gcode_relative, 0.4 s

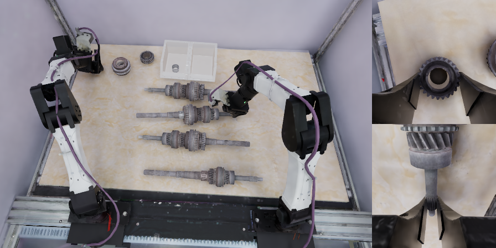R 399 -158 28, -3 36 -93, 99 12 2, 17. L 625 468 24, 74 -16 -65, -20 -98 1, 67. Camera -81 16 840, 46 2 -89, 4 -100 0

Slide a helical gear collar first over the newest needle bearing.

T1 G91 G1 X0.0 Y0.0 Z0.0 A0.0 B0.0 C0.0 S0.0
T2 G91 G1 X-2.3 Y-1.4 Z29.8 A0.5 B-2.9 C-0.3 S50.2
